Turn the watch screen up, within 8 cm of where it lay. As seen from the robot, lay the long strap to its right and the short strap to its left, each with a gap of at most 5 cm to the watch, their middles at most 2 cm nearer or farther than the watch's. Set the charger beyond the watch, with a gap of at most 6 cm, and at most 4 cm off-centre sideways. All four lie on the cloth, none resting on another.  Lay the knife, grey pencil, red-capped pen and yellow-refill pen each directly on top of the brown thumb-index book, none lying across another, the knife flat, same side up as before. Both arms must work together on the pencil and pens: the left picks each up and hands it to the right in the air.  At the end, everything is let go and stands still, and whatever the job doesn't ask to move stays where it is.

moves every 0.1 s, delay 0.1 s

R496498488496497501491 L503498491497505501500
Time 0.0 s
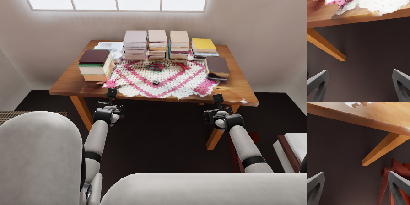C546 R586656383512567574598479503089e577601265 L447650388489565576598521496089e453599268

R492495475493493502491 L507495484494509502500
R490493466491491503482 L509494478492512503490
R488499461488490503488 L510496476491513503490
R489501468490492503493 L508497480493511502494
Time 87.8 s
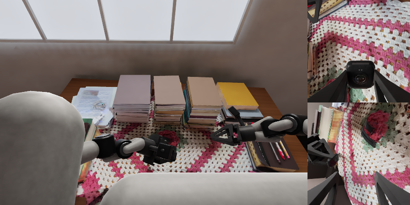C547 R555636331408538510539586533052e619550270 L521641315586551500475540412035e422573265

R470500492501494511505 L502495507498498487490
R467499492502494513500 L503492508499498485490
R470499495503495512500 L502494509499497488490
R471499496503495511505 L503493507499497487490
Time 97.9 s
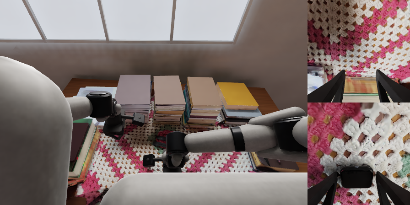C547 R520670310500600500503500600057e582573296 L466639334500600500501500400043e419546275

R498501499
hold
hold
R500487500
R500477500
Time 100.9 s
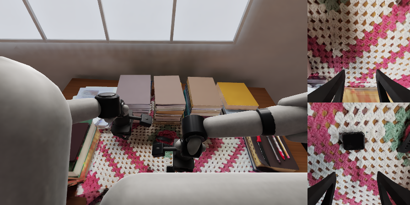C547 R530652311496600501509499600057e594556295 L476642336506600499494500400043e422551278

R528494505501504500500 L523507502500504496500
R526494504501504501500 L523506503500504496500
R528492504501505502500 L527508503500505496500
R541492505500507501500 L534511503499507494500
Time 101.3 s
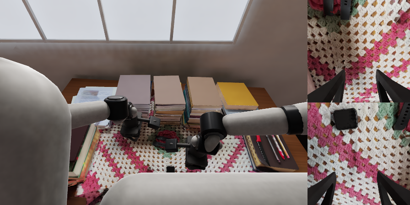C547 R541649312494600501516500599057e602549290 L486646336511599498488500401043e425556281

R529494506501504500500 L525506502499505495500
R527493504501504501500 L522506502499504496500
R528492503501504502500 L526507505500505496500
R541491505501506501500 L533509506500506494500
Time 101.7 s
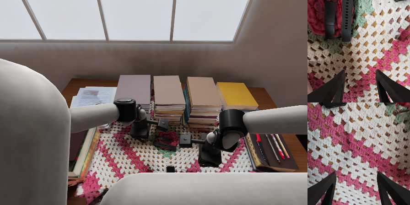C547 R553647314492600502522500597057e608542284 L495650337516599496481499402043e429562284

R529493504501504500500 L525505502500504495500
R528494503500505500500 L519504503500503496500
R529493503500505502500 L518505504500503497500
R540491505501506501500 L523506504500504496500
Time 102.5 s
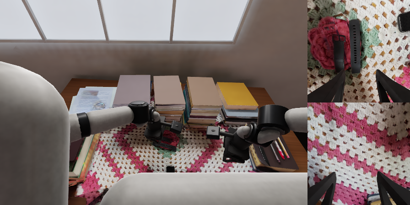C547 R576642317487599504536501593057e616529270 L509654338523597493472500404043e436568288

R532493506501505499500 L499499503
R527493505501504500500 L499498503
R528491508502504501500 L499499502
R535490508502505500500
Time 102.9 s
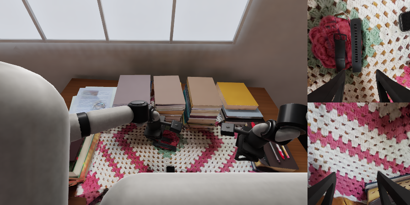C547 R585640318485599505541501591057e617526266 L509653339523597494472500404043e436568288

R532492507501505500500
R522494505501503501500
R518494505
R515495503500502500500
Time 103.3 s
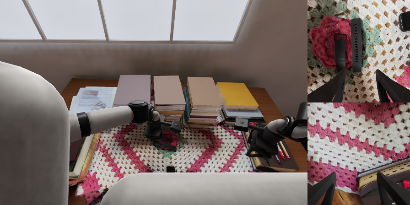C547 R594638320485599506545501589057e618523262 L509653339523597494472500404043e436568288

R513495504
R511495505501502500500
R510496503
R511496503
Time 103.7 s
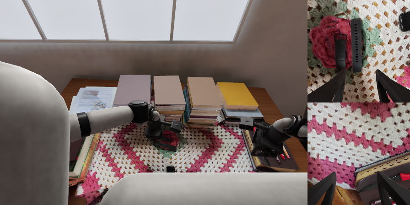C547 R598637321485599507547501588057e618522261 L509653339523597494472500404043e436568288

R510496503501502500500
R509496503
R506497503
R503498502
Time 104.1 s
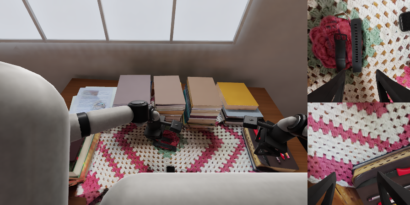C547 R600637321485599508548501588057e618522260 L509653339523597494472500404043e436568288

R503498502
R502498502
R502498502
R502499501
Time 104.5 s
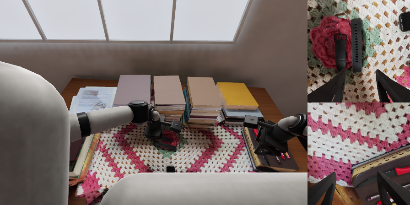C547 R601636322485598508548500587057e618522260 L509653339523597494472500404043e436568288

hold
hold
hold
hold
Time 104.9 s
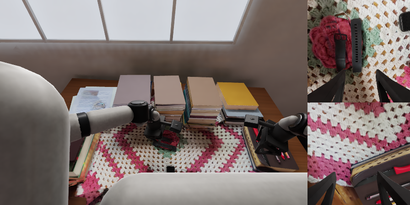C547 R601636322485598508549500587057e618522260 L509653339523597494472500404043e437569288

L503513500
L506523500500499499500
L506522498
L507516498
L505514501
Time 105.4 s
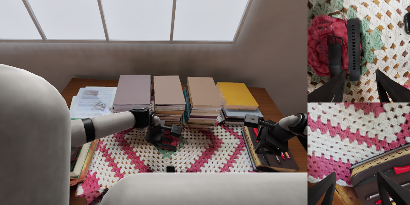C547 R601636322485598508549500587057e618522260 L510661338524597493473499404043e439573287

L505514502501499500500
L504510499
L504507500
L503507502
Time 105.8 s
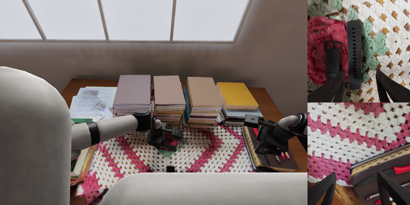C547 R601636322485598508549500587057e618522260 L511665338523597493473500404043e441576287

L503508501
L503507501
L503506501
L503507501
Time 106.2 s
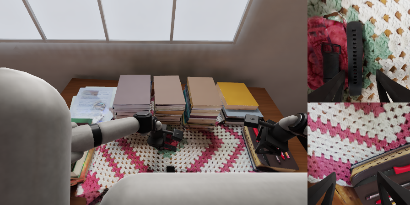C547 R601636322485598509549500587057e618522260 L512668338523597493473499404043e442577287

L502506501
L501505500501499500460
L500505500501499500460
L499504496499500501472
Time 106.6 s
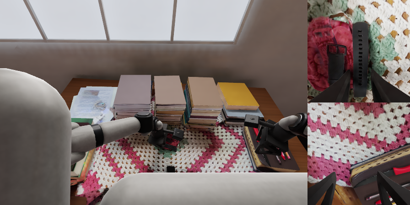C547 R601636322485598509549500587057e618522260 L513668339524597495474502404020e443578288

L499504496499500501481
L498504496499500501481
L499504496499500501481
L499504496
L498504496
L498504496
L499504496
L498504496
L498504496
L499504496
L498504496
L498504496
L499504496
L498504496
L498504496
L499504496
L495488497
L491473498
L501469489499498500490
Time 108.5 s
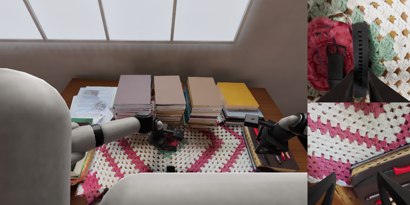C547 R601636322485598509549500587057e618522260 L512665337524597493474499404019e442577287

L514473485501495500490
L524480475500495499490
L528489472500496499490
L528494477501495499490
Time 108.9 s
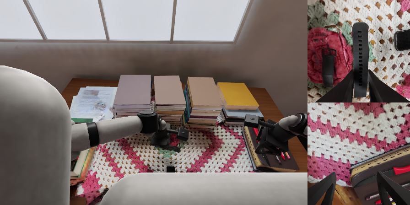C547 R601636322485598509549500587057e618522260 L517658330523597495481499402019e440576287

L532496474501495499490
L524496482501497499490
L524496483501497499490
L525497482501495499490
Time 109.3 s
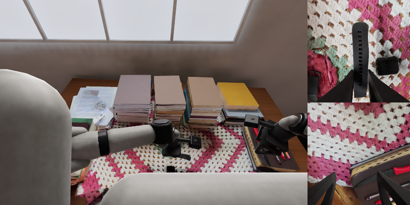C547 R601636322485598509549500587057e618522260 L525658322522597497488499401019e445581286

L532497473501495498490
L525496480501497498490
L523498484501497499490
L523500485501496500490
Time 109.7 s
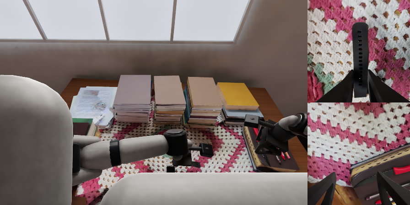C547 R601636322485598509549500587057e618522260 L534658314523597498494500400019e451587284

L527501480501496499490
L518502485
L510507495
L506510499
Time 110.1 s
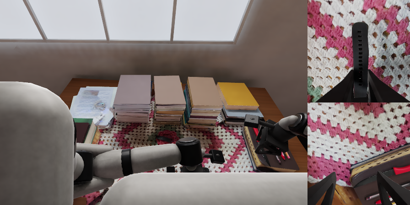C547 R601636322485598509549500587057e618522260 L542660308524597499497499400019e457592282

L507511499
L507507500
L506504501
L505504503
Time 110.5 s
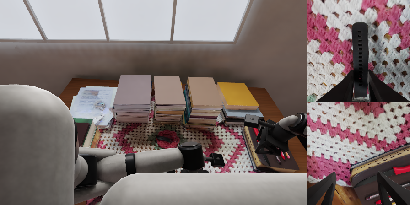C547 R601636322485598509549500587057e618522260 L543664307523597499498499400019e459594281

L505504503
L504505503
L504504504
L503502504
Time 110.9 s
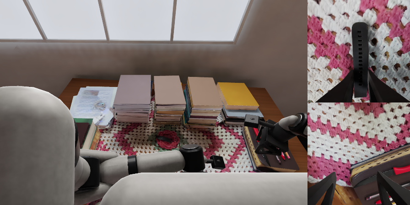C547 R601636322485598509549500587057e618522260 L544667306523597498497499400019e460595280

L503499505
L502497505
L502497506
L502497506
L502497506
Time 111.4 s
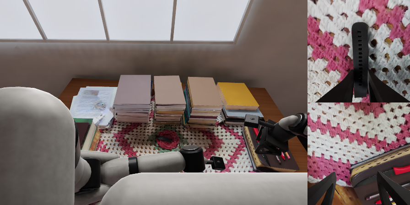C547 R601636322485598509549500587057e618522260 L544668306524597498497499400019e460595280

L501498504
L500499502
L500499502
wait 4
L501503503500499500490
L501506506
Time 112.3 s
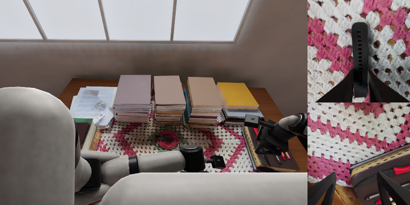C547 R601636322485598509549500587057e618522260 L545668307524597500498500400019e461595280

L501505505500499500518
L500503500499500500518
L500502499499500500516
L500501498
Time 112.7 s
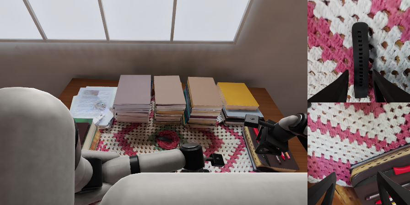C547 R601636322485598509549500587057e618522260 L545669309524597500498501400035e461595280

L500501498
L500501498
L500501498
L496486499
L493471499
L485460509501502502500
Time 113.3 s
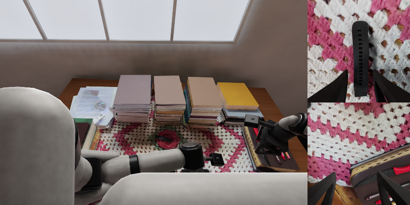C547 R601636322485598509549500587057e618522260 L544664310525597500499501400035e459593282

L476461515500504504500
L471475524501505505505
L473488529501506506505
L475495529500507506500
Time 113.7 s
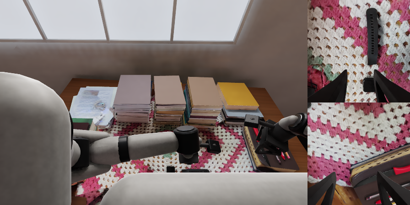C547 R601636322485598509549500587057e618522260 L536653317520598500492501400039e454583289

L482497520500504504500
L483498521501503504500
L481502522500505505500
L475502530501506507500
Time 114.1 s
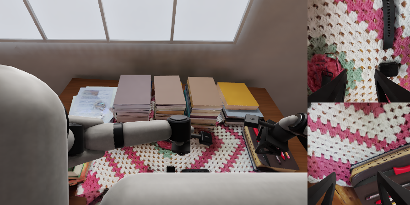C547 R601636322485598509549500587057e618522260 L529652327514599499485501401039e451576293

L483500520501504504500
L484499520501504504505
L482500522500505505505
L479500527501505506500
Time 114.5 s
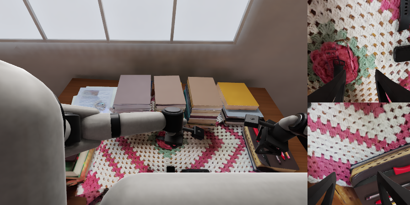C547 R601636322485598509549500587057e618522260 L522653335508600499479500402043e451571296

L484499522501504504500
L488499517501503503500
L490500513500503502500
L491499511500502502500
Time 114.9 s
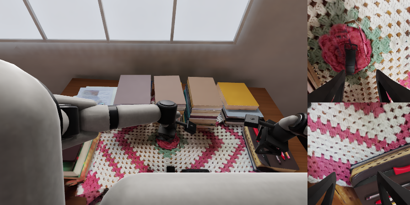C547 R601636322485598509549500587057e618522260 L517653343503600499474500403043e450567298

L492499510501502502500
L494499508
L494499507500501502500
L494499507e502493504
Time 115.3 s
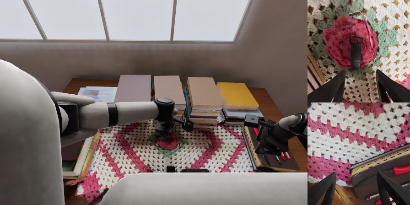C547 R601636322485598509549500587057e618522260 L515653345502600500472500404043e451566298

L495499508500502502500
L498499505
hold
L499501498
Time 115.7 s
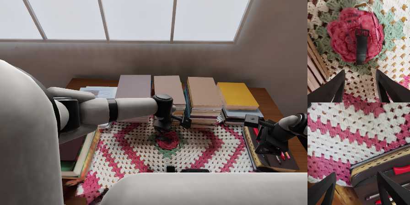C547 R601636322485598509549500587057e618522260 L513652348500600500471500404043e451564299

L499501498
L499501498
L499501498
L499501498
L499501498
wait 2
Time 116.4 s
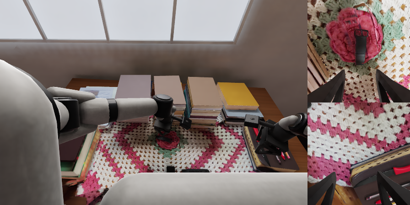C547 R601636322485598509549500587057e618522260 L513653348500600500471500404043e452564299

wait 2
L503513499501502500500
L504524497501503500500
L504523496
L505519495
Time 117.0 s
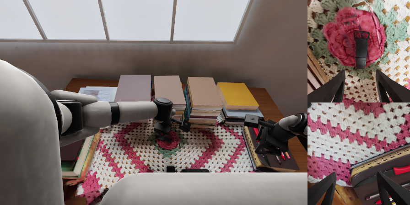C547 R601636322485598509549500587057e618522260 L513659346499600500469499405043e453567299

L504515500500501499500
L503515501
L502511500
L503507503
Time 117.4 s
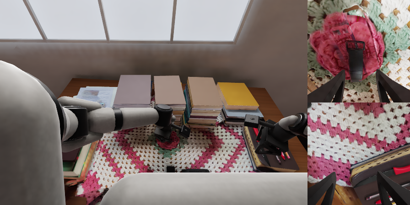C547 R601636322485598509549500587057e618522260 L514665346499600499467499406043e455570298

L503505504
L502506503
L501506502
L502506503
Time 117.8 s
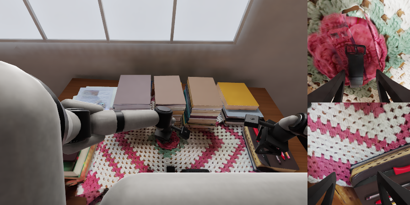C547 R601636322485598509549500587057e618522260 L514668346499600499467499406043e456572298

L502506503
L502505503
L501505502501500500460
L501504502501500500460
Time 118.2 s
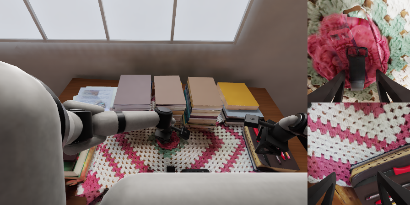C547 R601636322485598509549500587057e618522260 L515668347500600500467500406030e457572298

L500504499500500500471
L499502498500500500482
L499501498500499499482
L500501498500499499482
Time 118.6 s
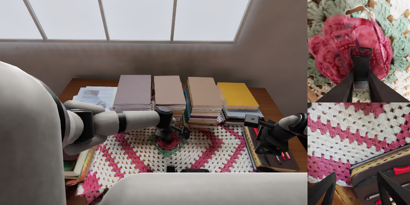C547 R601636322485598509549500587057e618522260 L515668347500600500467500406019e457572298

L498502499
L499502499
L498502499
L498502499
L499502499
L500501498
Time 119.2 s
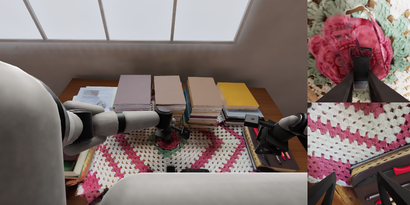C547 R601636322485598509549500587057e618522260 L515668347500600501467501406019e456572298

L501501498
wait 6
L500486499
L500471498
L493468489500498502490
L488472482502495502490
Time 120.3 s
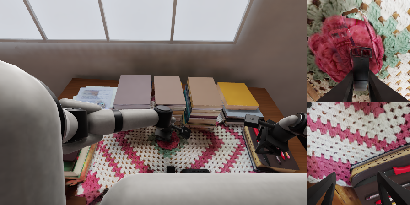C547 R601636322485598509549500587057e618522260 L514661345500600501469501405019e453570297

L486481474500494502490
L483491471500493503490
L483495472501492503490
L484498468501493502490
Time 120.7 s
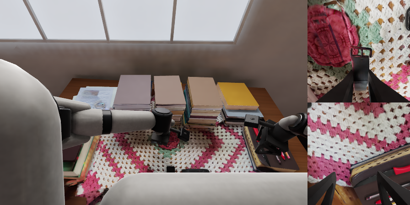C547 R601636322485598509549500587057e618522260 L508656334497600501478500402019e446567295

L489500479500496501490
L489501478500495501490
L487500475501493502490
L485502466500492502490
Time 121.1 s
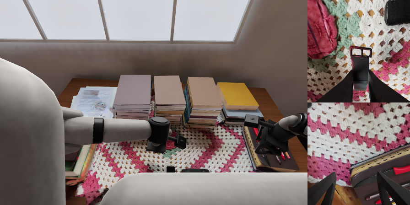C547 R601636322485598509549500587057e618522260 L504657324495600502487501401019e441568290

L484507464499493502490
L485506471500493501490
L488506475500494501490
L493504485500496501490
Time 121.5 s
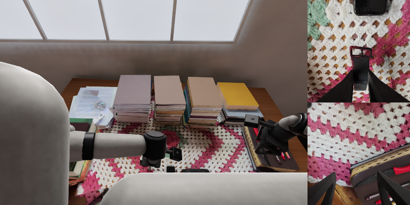C547 R601636322485598509549500587057e618522260 L498660311493600500497500400019e437571285

L497507493
L499510498
L498511500
L498510502
